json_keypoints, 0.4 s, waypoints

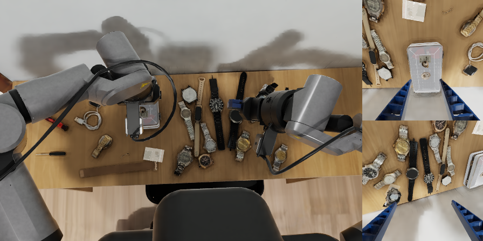R 369 -181 176, 28 22 -93, 8 96 26, 100. L 414 110 134, 0 0 -100, 1 100 0, 49. Camera 132 8 1050, 23 -1 -97, -5 -100 0
{"right": {"points": [336.0, -208.3, 288.3, 364.5, -239.2, 160.9, 374.4, -123.8, 191.5]}, "left": {"points": [413.9, 110.1, 254.1, 413.8, 144.8, 134.1, 413.4, 75.6, 134.1]}}

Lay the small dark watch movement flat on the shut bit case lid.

{"done": true}
